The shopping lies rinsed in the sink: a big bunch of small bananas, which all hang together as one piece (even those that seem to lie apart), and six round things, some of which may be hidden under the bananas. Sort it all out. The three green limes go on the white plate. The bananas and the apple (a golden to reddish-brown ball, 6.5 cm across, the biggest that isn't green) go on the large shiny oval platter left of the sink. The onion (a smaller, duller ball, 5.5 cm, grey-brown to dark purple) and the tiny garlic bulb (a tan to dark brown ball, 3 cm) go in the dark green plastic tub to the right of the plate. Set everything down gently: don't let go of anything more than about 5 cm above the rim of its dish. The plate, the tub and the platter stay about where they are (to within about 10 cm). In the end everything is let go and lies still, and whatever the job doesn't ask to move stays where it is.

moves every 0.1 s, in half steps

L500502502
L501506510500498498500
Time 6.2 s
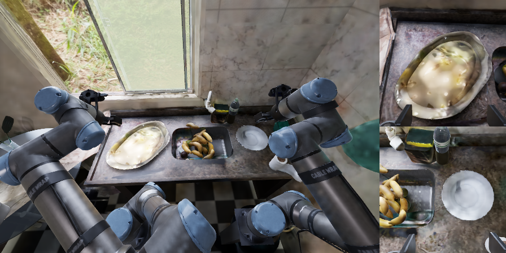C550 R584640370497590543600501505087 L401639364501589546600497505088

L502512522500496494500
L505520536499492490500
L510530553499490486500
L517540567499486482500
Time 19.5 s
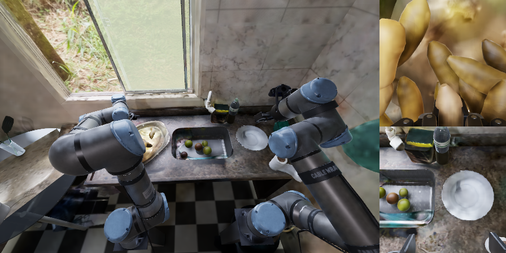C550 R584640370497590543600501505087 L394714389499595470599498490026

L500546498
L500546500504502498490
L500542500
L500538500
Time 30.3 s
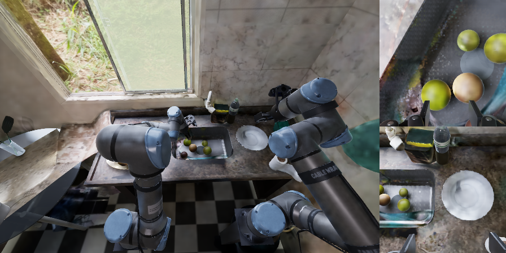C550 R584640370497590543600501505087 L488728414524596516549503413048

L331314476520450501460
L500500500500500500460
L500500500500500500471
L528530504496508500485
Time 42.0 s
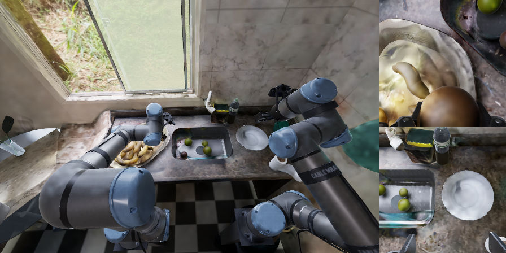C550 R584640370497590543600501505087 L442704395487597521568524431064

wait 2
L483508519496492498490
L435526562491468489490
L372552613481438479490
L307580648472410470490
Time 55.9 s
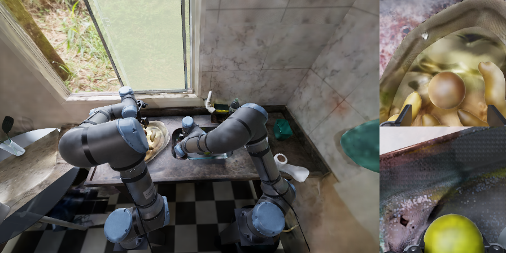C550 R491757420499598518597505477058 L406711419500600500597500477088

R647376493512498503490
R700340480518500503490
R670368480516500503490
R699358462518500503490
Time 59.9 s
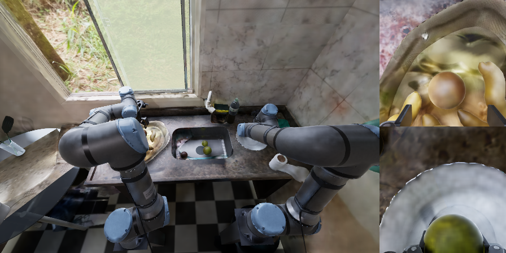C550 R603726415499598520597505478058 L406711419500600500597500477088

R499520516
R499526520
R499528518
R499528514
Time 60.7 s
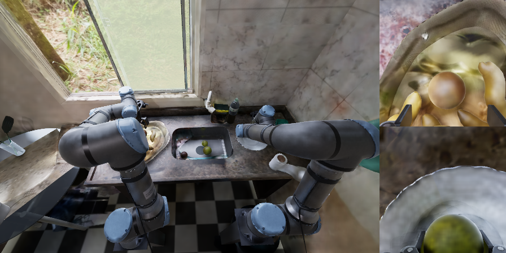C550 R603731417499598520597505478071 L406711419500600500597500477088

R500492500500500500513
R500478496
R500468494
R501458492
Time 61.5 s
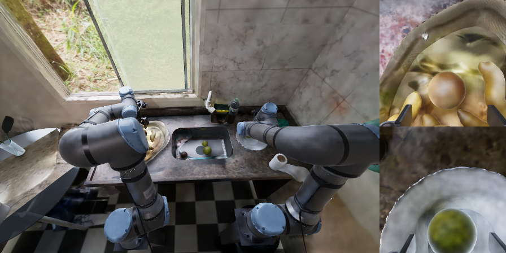C550 R603724416499598520597505478087 L406711419500600500597500477088

R500484498
R500490498
R500494500
R500496500
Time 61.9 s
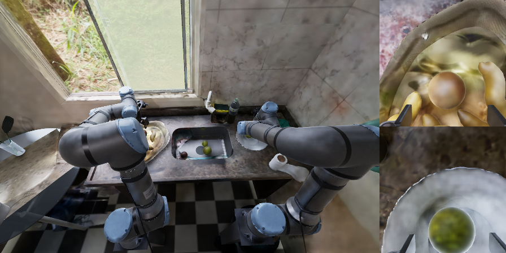C550 R603723416499598520597505478088 L406711419500600500597500477088

hold
hold
hold
R461486483
R380462441
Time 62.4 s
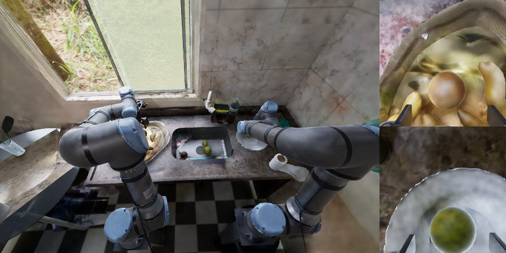C550 R602722416499598520597506478088 L406711419500600500597500477088

R311444392498500500500
R331450398
R345456395
R401474425
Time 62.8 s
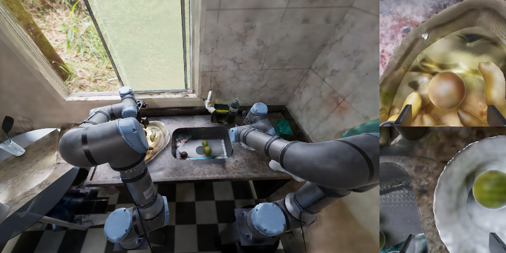C550 R583716406499598520597506478088 L406711419500600500597500477088

R439486450
R468494470
R485500485
R495502492
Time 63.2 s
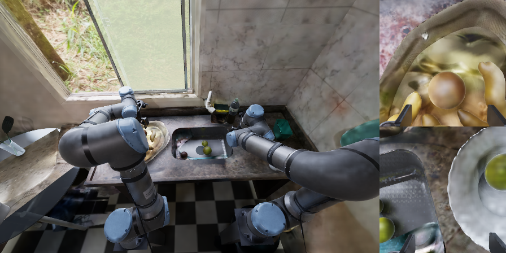C550 R576714400499598520597505478088 L406711419500600500597500477088

R498502496
hold
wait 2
R504500502
hold
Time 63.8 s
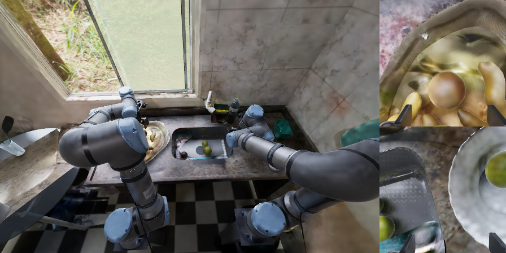C550 R575714399499598519597505478088 L406711419500600500597500477088

hold
hold
hold
R469520510
R396572523498500500500
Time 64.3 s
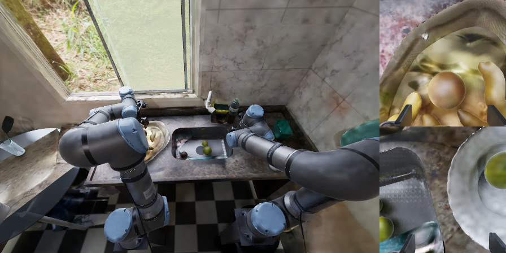C550 R575715400499598519597505478088 L406711419500600500597500477088

R304638526
R318630521
R263674501496500500500
R320634491
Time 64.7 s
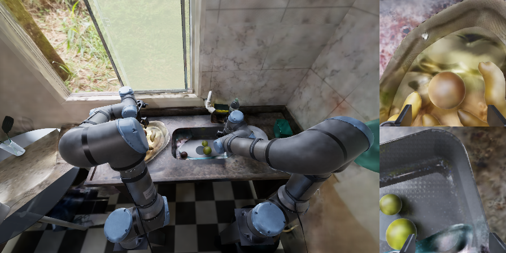C550 R553730403499598518597505478088 L406711419500600500597500477088

R302654472
R328636464
R372604467
R416568474
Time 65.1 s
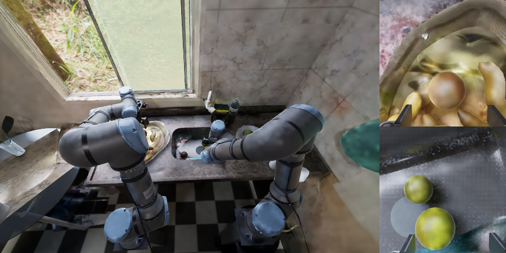C550 R534745400499598517597505478088 L406711419500600500597500477088

R455538483
R479518490
R490510493
R496504496
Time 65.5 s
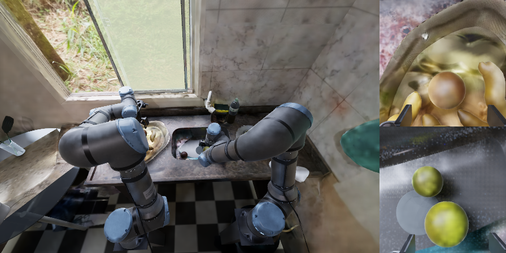C550 R528750399499598517597505478088 L406711419500600500597500477088

R498502498
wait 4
R498510504
R495520508
R493532512
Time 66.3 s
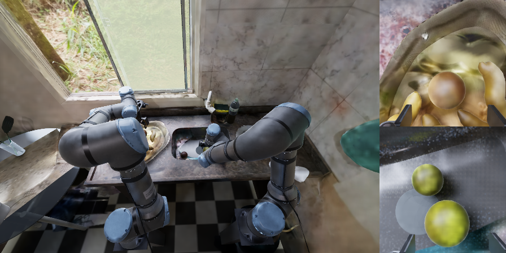C550 R528751398500599517597504478088 L406711419500600500597500477088

R493538514
R493544514
R495544514
R497536510
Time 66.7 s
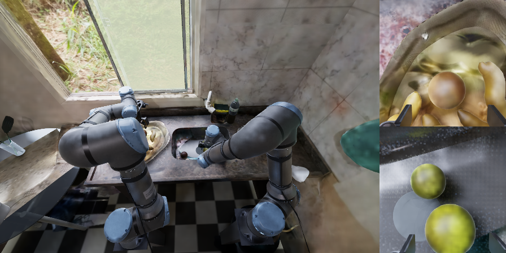C550 R527755400500599517597504478088 L406711419500600500597500477088

R497534510
R499532508
R499530508
R499528508
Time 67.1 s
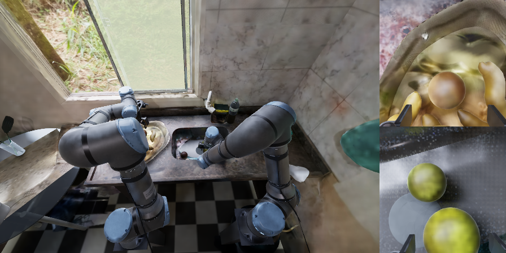C550 R527760401500599517597504478088 L406711419500600500597500477088

R499526508
R497526508
R498520506
R498516504500500500460
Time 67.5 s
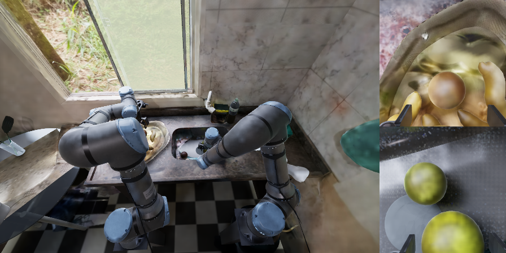C550 R527763401500599517597504478088 L406711419500600500597500477088

R500512504500500500460
R500508504500500500460
R500504504
R500502504500500500460
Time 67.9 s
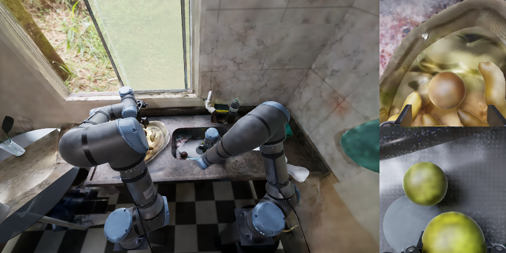C550 R527764401500599517597504478062 L406711419500600500597500477088

R500502502500500500460
R500490500500500500460
R500478498500500500460
R500466496
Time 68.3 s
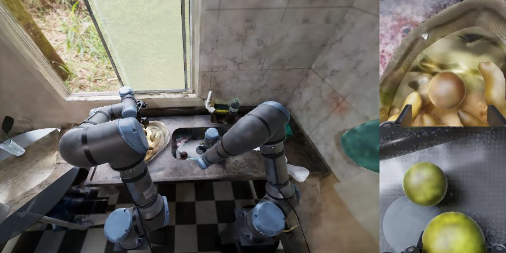C550 R527764401500599517597504478062 L406711419500600500597500477088

R498456494
R498464494
R498474494
R498484496
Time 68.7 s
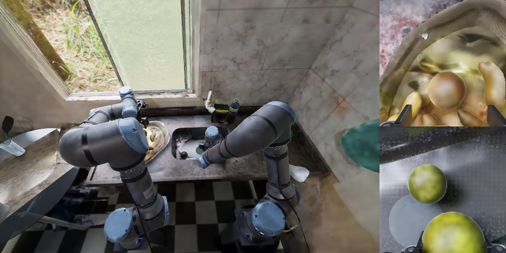C550 R527759401500599517597504478062 L406711419500600500597500477088

R500492498
R500494498
hold
hold
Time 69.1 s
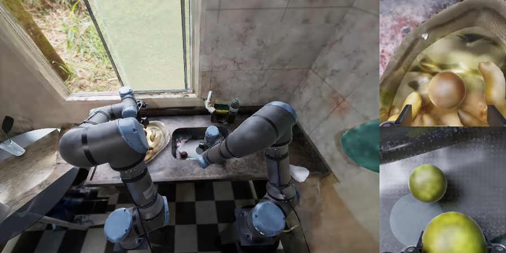C550 R527759401500599517597504478062 L406711419500600500597500477088

hold
R510490503
R541462509498496498490
R587422512494492498490
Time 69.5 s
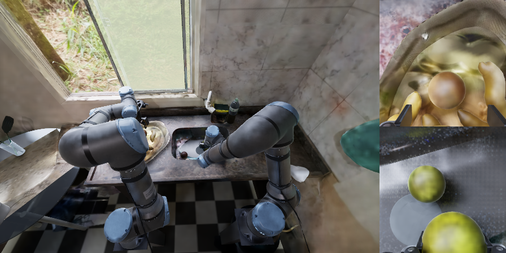C550 R527758401500599517597504478062 L406711419500600500597500477088

R639378512490488495490
R689338500488484497490
R657364497490486497490
R678348479490484499490
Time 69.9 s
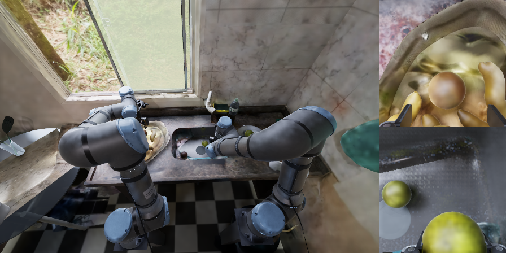C550 R547741402501599513599501483062 L406711419500600500597500477088

R688342457488484499490
R697336438488482501490
R654372445490486501490
R635388440492488501490
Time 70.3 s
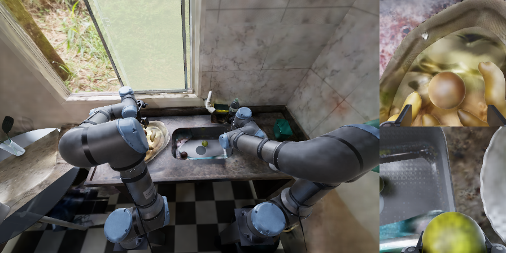C550 R568723396500600508600501490062 L406711419500600500597500477088

R600416449494492502490
R569444463496494502490
R542464477
R523480490
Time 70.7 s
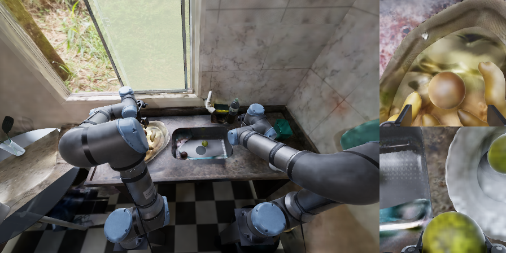C550 R578715391500600506600501493062 L406711419500600500597500477088

R510490497
R504496500
hold
hold
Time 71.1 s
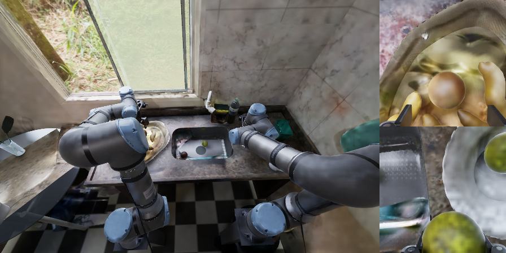C550 R579714390499600506600501493062 L406711419500600500597500477088

R515504509
R556518528498494498490
R613540548494490498490
R664560562490484497490
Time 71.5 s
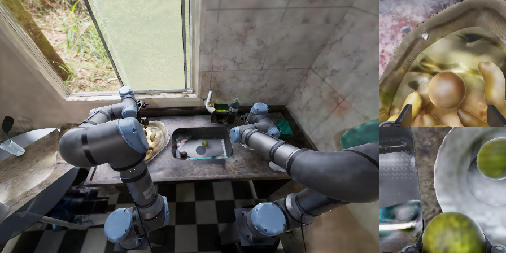C550 R585716393500600505600501495062 L406711419500600500597500477088

R692572562488482497490
R675568551490484499490
R628552533492488499490
R581534518496494500490
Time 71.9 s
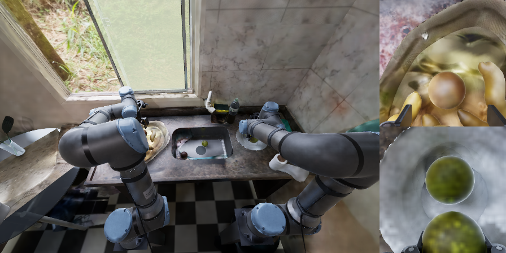C550 R605723400500600501600500502062 L406711419500600500597500477088

R543520509
R520510503
R508506503
R504504500
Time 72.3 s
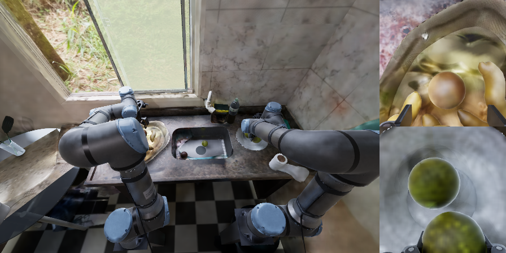C550 R609725400500600500600500503062 L406711419500600500597500477088

hold
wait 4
R498508500
R498516498
R500524500
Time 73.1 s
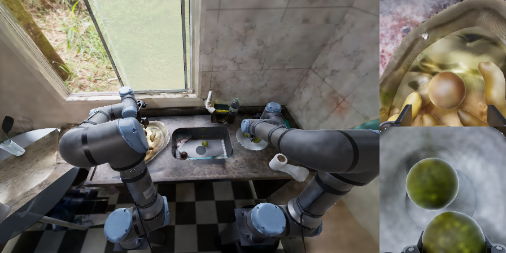C550 R609726400500600500600500502062 L406711419500600500597500477088

R500530500
R500530500
R500528498
R500522498500498500517
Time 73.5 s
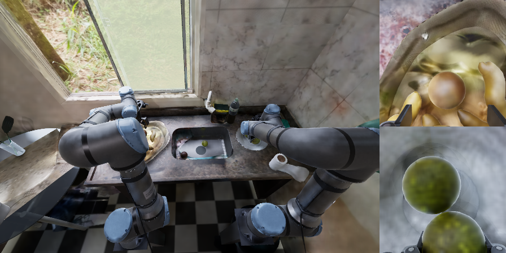C550 R609729400500600500600500502062 L406711419500600500597500477088

R500518498500498500517
R500512500500498500517
R500508500500500500517
R500492500500500500512
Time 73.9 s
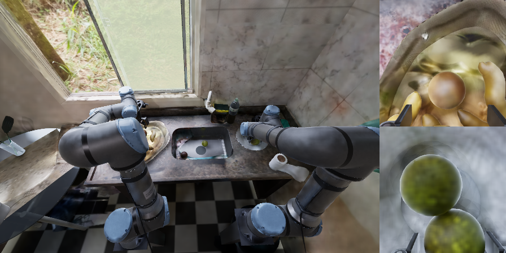C550 R609731400500600500600500503079 L406711419500600500597500477088

R500478500
R500466500
R500456500
R500450502
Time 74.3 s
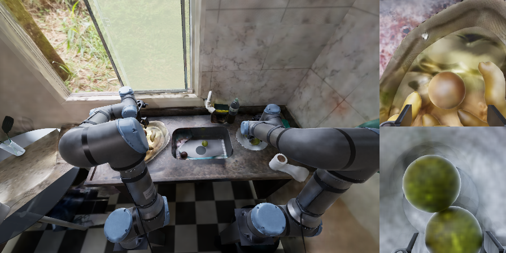C550 R609728400500600500600500503078 L406711419500600500597500477088

R500448502
R500460502
R500472502
R500482500
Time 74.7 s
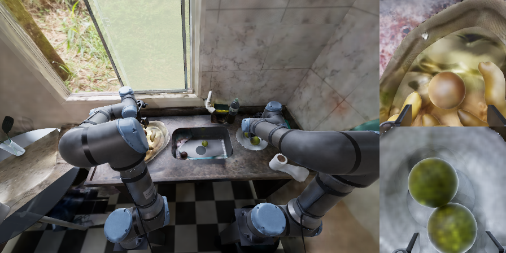C550 R609723400500600500600500503078 L406711419500600500597500477088

R500490500
R500492500
R500496502
hold
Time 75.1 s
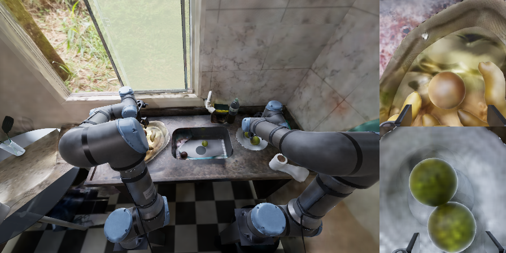C550 R609722400500600500600500503078 L406711419500600500597500477088

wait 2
R472484500508500499500
R412446496528500498500
R357414484548500501500
R343406477552500504500
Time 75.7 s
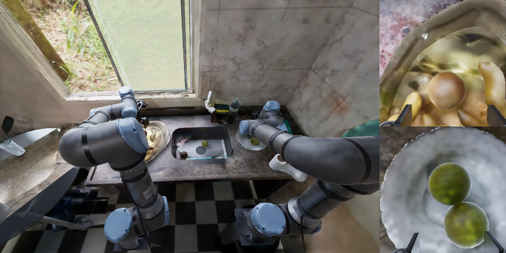C550 R601717400501600510600499503078 L406711419500600500597500477088

R375426477542500503500
R419452480528500504500
R457476487516500503500
R478490492508500501500
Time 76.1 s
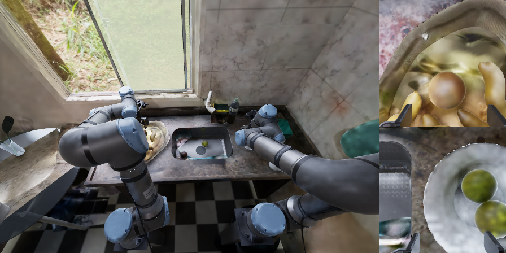C550 R589709398499597524600500503078 L406711419500600500597500477088

R490496495
R496500498
hold
hold
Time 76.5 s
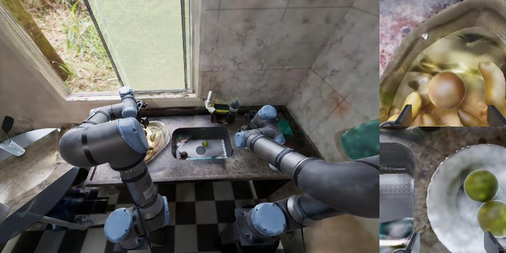C550 R588709398500597525600500503078 L406711419500600500597500477088

hold
R485510511
R443534540496500502500
R378572577494500502500
R306618610492500503500
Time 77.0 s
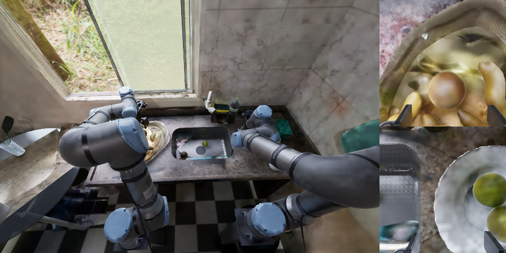C550 R582713402499597524600500503078 L406711419500600500597500477088

R327606594492500501500
R279642594492500501500
R331610566494500500500
R289644559492500499500
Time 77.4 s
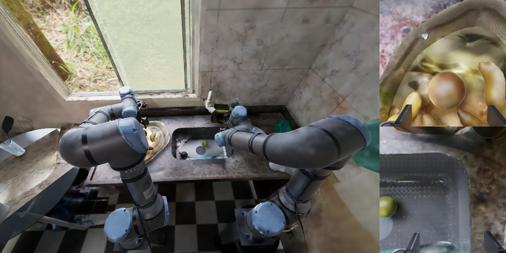C550 R561726412499598521600501503078 L406711419500600500597500477088

R266668545492500499500
R309640532494500500500
R310644518
R351618505496500498500
